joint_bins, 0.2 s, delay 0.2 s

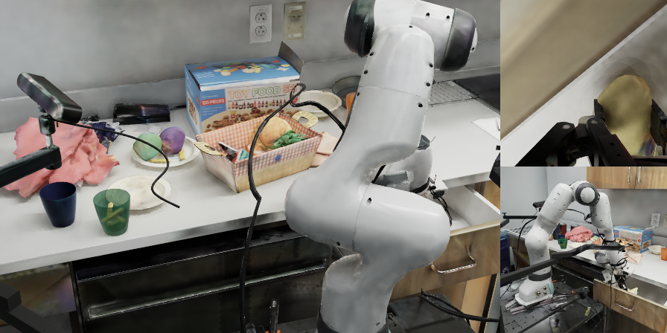R joints -40 31 10 -140 48 189 -42, 391 -304 68, 19 -14 -97, 62 79 1, 40. Camera -766 389 1016, 84 -23 -49, -26 -97 0

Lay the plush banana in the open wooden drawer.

128 128 128 128 129 128 127 3
